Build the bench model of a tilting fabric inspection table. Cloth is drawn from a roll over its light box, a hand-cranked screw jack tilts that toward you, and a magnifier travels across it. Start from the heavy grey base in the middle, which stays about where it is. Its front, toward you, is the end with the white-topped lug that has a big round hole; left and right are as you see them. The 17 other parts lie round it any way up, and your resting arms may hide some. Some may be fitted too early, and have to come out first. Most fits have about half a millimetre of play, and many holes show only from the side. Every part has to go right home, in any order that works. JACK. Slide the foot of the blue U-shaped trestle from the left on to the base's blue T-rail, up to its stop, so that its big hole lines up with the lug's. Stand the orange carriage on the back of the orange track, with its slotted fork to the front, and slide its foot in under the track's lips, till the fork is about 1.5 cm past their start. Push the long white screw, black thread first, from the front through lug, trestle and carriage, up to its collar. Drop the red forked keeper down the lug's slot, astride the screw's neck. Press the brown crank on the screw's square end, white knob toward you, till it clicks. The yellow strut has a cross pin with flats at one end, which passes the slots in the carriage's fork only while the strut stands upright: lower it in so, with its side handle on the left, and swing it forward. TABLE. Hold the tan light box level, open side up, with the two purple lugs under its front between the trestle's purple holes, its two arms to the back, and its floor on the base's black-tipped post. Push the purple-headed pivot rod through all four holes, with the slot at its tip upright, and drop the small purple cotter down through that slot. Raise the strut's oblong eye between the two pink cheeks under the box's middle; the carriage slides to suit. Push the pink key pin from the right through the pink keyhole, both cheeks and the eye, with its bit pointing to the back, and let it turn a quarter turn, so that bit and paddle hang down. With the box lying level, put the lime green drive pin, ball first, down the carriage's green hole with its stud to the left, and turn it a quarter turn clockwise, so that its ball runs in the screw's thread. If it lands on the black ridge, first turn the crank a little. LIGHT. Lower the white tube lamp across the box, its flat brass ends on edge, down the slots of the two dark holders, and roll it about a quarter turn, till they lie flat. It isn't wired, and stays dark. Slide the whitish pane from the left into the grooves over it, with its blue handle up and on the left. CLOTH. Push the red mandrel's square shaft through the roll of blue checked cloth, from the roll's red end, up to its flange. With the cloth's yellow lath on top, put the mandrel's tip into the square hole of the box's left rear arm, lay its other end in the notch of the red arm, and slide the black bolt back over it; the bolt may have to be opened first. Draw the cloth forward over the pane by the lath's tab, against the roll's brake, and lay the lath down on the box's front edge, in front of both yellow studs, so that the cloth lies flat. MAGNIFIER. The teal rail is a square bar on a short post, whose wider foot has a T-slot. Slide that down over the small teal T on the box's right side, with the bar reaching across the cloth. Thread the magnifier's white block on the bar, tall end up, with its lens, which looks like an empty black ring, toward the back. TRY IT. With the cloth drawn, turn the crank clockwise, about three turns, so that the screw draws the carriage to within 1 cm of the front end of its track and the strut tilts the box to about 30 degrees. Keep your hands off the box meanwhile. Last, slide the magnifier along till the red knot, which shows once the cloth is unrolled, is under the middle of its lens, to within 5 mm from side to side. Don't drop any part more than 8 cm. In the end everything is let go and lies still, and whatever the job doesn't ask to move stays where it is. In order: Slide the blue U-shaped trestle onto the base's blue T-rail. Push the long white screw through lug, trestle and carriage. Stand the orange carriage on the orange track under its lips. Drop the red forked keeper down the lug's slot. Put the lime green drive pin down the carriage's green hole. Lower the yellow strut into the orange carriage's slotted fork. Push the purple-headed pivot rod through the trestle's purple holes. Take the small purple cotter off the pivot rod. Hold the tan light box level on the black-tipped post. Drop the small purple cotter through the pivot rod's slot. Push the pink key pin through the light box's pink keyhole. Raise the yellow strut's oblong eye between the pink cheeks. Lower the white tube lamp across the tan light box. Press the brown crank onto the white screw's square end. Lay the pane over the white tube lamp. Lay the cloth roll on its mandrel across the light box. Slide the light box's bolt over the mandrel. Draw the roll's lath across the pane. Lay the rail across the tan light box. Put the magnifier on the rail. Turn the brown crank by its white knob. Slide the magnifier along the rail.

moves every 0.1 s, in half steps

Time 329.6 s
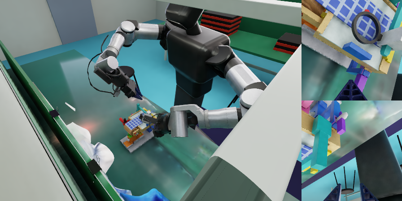C540 R488656441555583508502490599025e466578492 L505674400465574557528450582000e587593351

R525514513509536494500 L496544488519474481500
R525518513510536495500 L494542487518474483500
R526518512510534495500 L494540491518474483500
R526518512509536494500 L494540494519474481500
